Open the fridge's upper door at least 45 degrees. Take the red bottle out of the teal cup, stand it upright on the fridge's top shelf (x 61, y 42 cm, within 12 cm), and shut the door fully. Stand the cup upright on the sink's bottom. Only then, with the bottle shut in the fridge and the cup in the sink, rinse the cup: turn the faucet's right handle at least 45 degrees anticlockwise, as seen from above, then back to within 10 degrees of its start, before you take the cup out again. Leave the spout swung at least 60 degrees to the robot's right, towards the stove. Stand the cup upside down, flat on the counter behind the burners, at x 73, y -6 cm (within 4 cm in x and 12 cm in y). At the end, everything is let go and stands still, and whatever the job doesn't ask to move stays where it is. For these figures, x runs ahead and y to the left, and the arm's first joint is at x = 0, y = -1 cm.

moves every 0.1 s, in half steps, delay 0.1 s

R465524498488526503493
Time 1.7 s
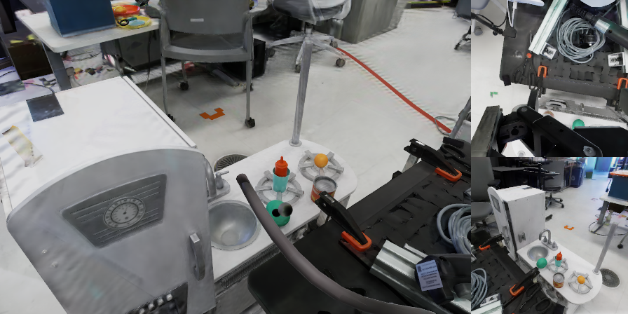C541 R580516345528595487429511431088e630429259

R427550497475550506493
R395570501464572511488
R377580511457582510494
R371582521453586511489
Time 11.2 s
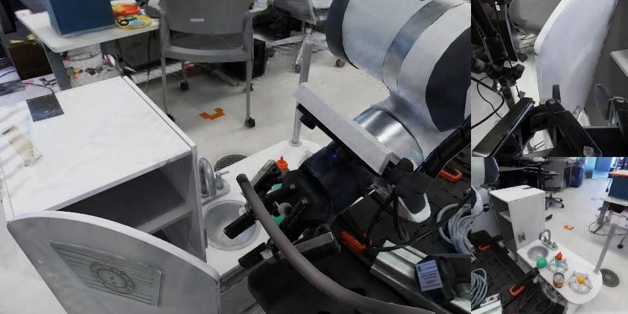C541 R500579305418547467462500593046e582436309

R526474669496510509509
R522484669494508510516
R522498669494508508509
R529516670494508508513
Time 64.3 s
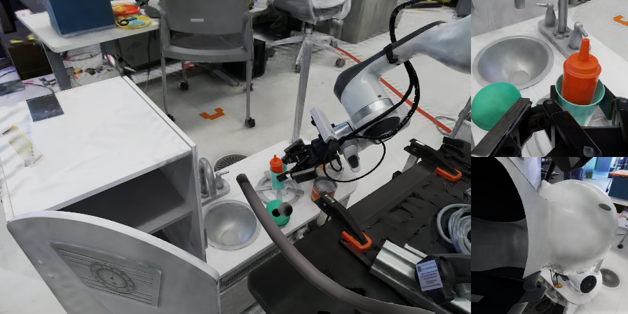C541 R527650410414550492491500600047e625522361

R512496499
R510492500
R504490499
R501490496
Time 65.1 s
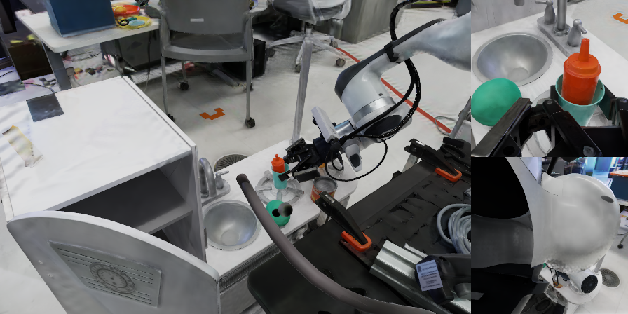C541 R529650410415551492491500600047e624520361

hold
hold
hold
hold
hold
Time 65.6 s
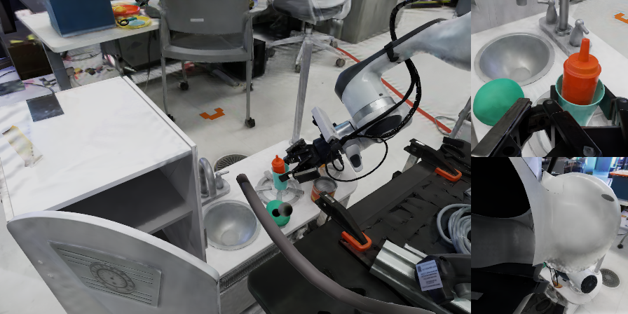C541 R529649410415552492491500600047e625520361

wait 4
R498498500501498504490
R496496501500498508490
R497498503501496512490
R498500507503496514490
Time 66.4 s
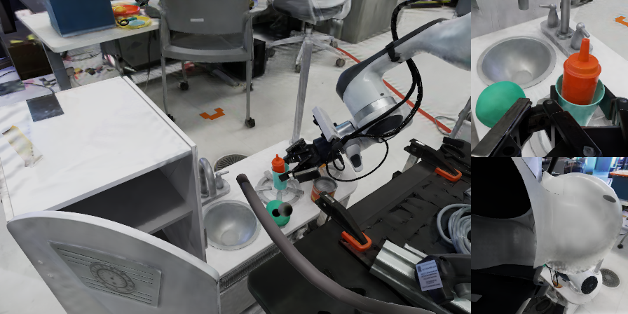C541 R529648409413549491490501600047e625520361

R500512508505498511490
R498522511506498507490e481524498
R498530509505500505490e473526498
R494536510
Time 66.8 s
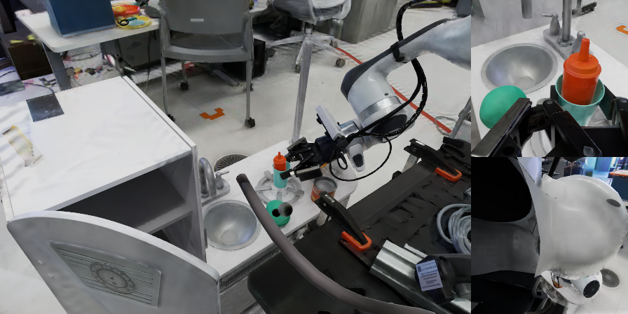C541 R529647409411545490489501599047e626520361

R490536509
R488536509506498501490
R488536509
R490538511e465530498
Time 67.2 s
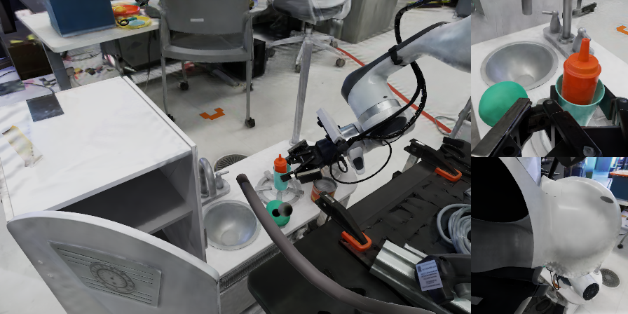C541 R530649409411545490489501599047e624521361

R492534510e467526498
R492530510
R490526509
R491526506
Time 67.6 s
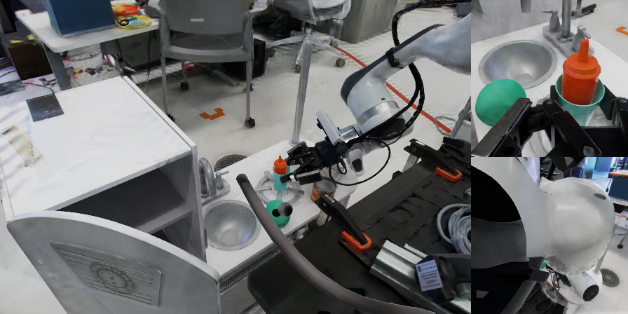C541 R529650409411544490489501599047e622522361

R493524506
R493522506
R495516503
R497508503
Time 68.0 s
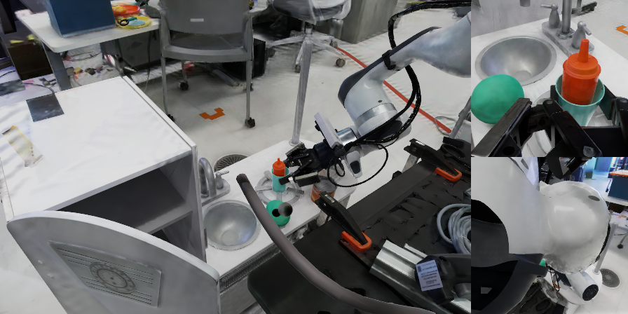C541 R529652410411545490488499599047e620524361

R501504504
R500504502
hold
hold
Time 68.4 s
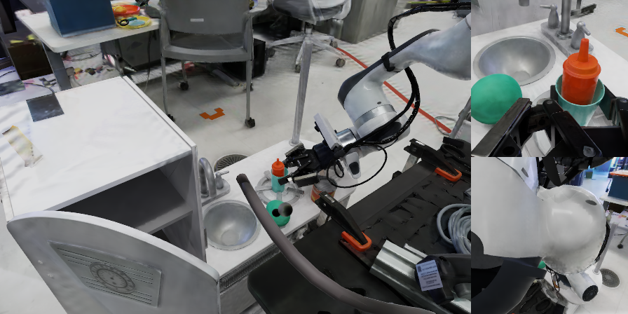C541 R528653410411544490488499599047e620525361

hold
R500504500500502498531
R500504500500502498531
R506494501500502498531
R508482500500502498524
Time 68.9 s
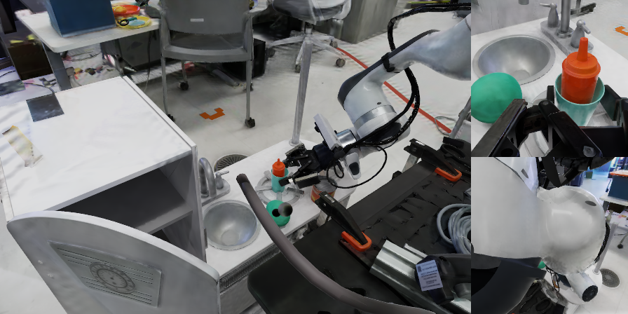C541 R529653410411544490489499599058e620525361

R511466502499500504515e506466507
R515452501498498509505e510462508
R518442498496496519500
R521438495494494526500
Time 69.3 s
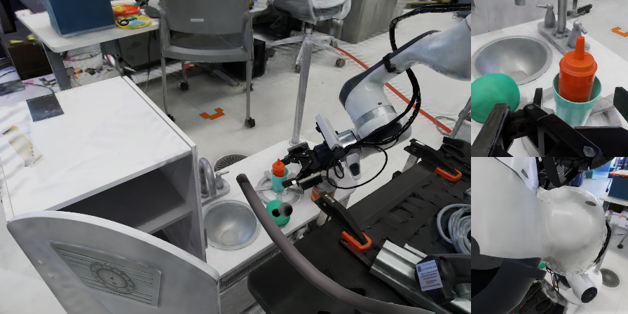C541 R529652411410543492490499600078e620525361

R524436496493494531500
R526438496494494534500
R520454497494496526500e518504498
R513470495496496517500e508502498
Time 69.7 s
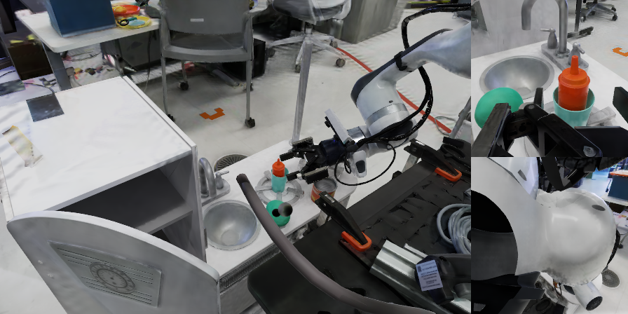C541 R531645411405530489489500599077e623525361

R505482495498496509500
R499484494499496504500
R497486495
R499486494
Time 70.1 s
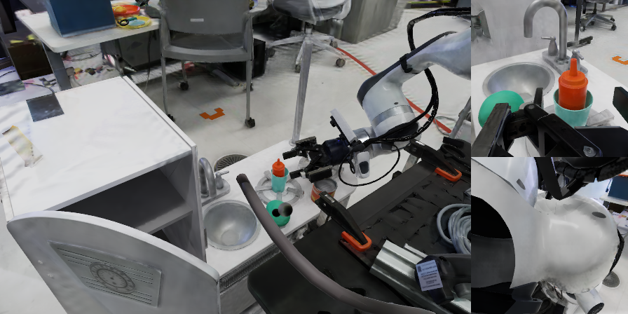C541 R532644411404526489488500599077e624526360

R501488496
R503490497
R506492499
R504494499
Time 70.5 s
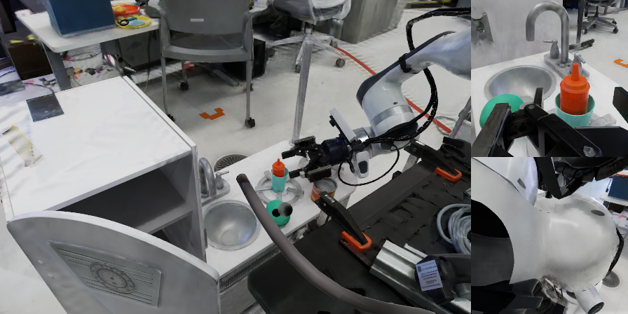C541 R532643410404525488487500599077e623526360

R504494499
R501494498
R501496496
R499498494
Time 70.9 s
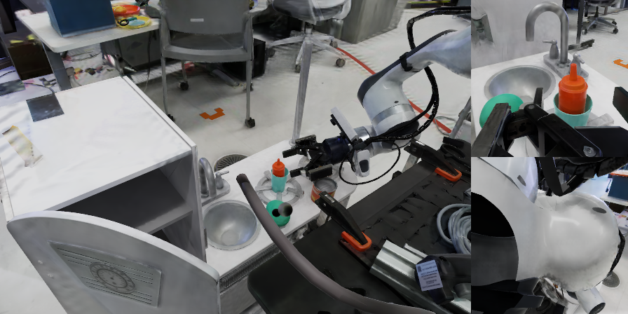C541 R533643411404525488487500599077e623526360

R499498494
R499500494
hold
hold
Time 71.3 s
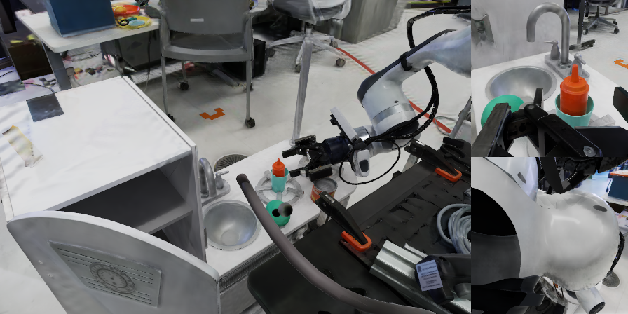C541 R532642410404525487487500599077e623525360

hold
hold
hold
R490504500501502496494
R481506498502500493494
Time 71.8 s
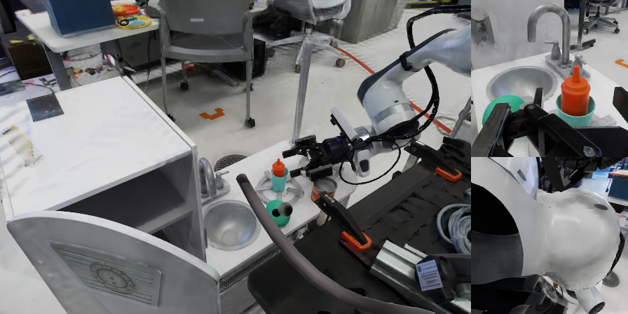C541 R532642410404525487487500599076e623525361

R470508497503500489490
R464508496503500489495
R463508499504500491500
R467506498503500495500e466492504
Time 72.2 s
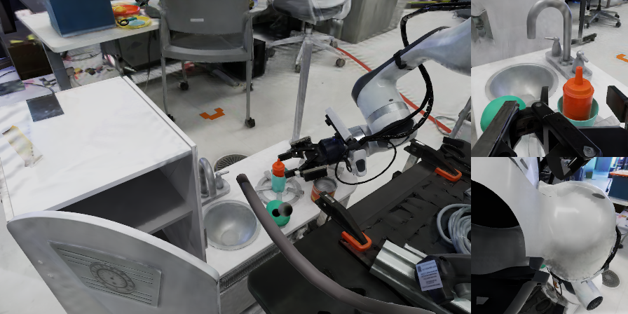C541 R529643409405529487486501599065e621523361

R478504501e472494503
R490504502
R499504502
R501502504
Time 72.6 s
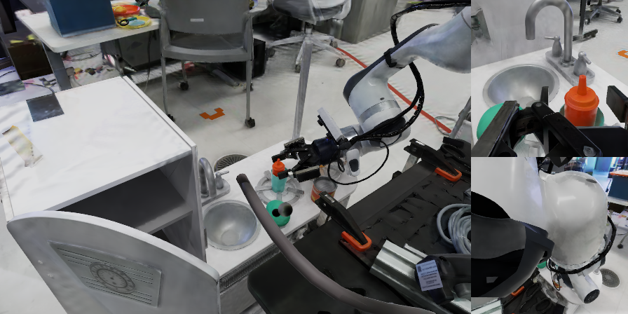C541 R525644409406531487487502599065e617522362

R503502503504500501460
R500502502505500503460
R499500502505500503460
R498500500502500501460
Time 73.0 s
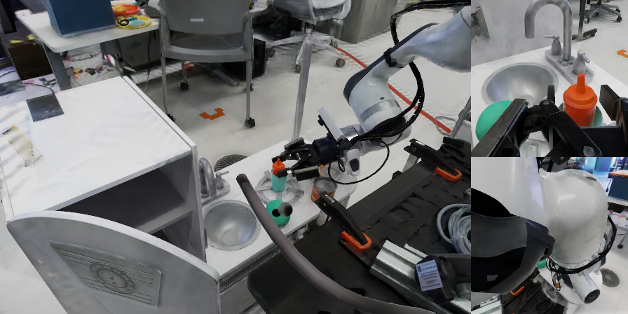C541 R526644409406531487487501599048e617522362

R498500500502500501460
R498500500500500502464
R498500500500500502465
R498500500500500502465
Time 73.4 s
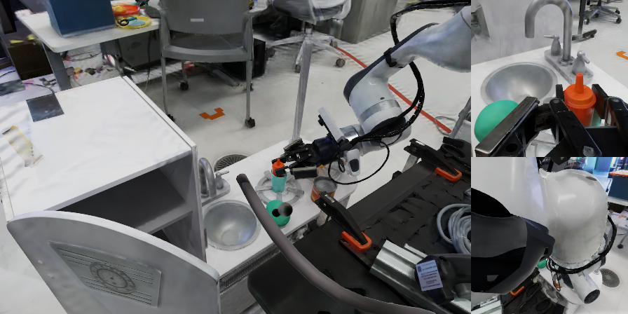C541 R526644409406531488487499599035e617522362

hold
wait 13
R500490500
R500480500
R501468498
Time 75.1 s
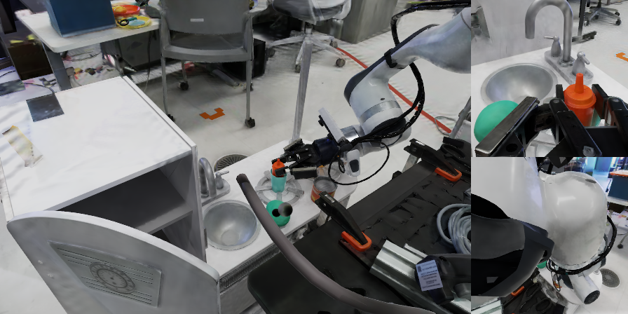C541 R526644409405530488487499599035e617522362

R501456496
R504442493
R506430490
R508422490e509406510
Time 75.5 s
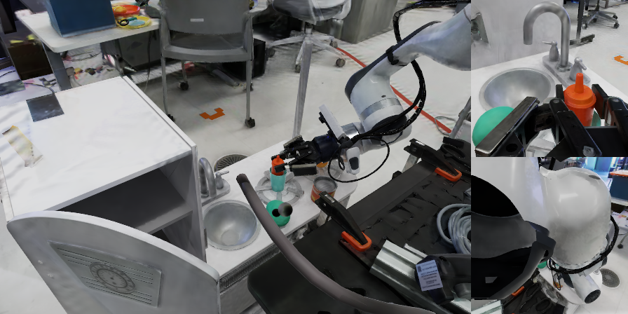C541 R525641410405529488487499599035e618520362

R511420487e508400508
R512420483499498494490
R517422477498498492490
R519418477498498492490
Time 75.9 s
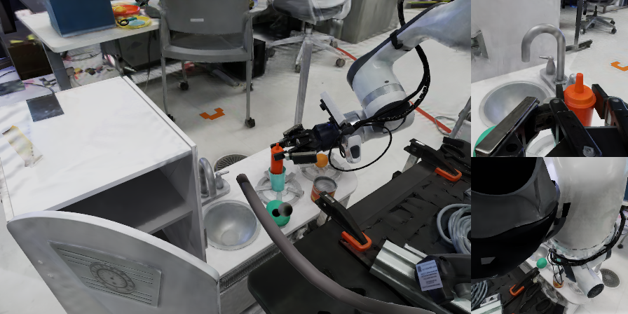C541 R524631411405528489488498599035e619512363

R519414477498498492490
R519432477498498492490
R517452477498500492490
R515472476496500493490
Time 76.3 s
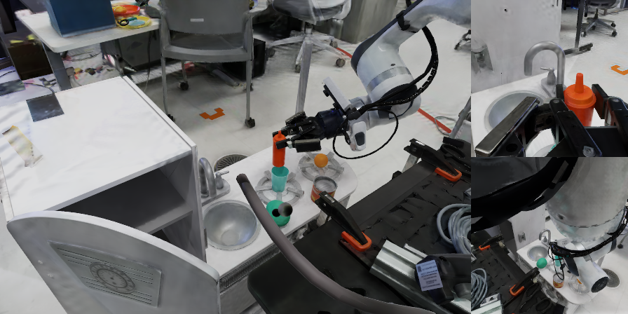C541 R525622411405528488487497599035e620504363

R513486476496500493490
R512490481496502493490
R510492483496502493490
R509490487499500494490
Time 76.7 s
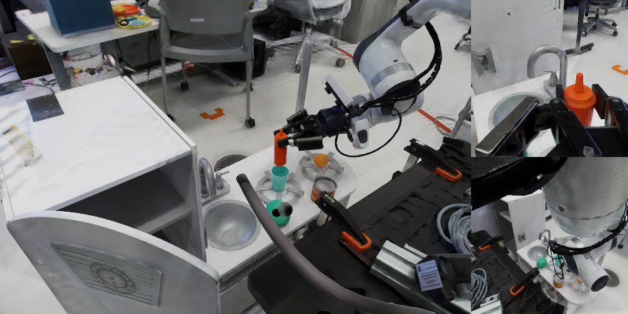C541 R526620410405529488487498599035e621501363

R505492488
R504496491
R501500494
R499504496
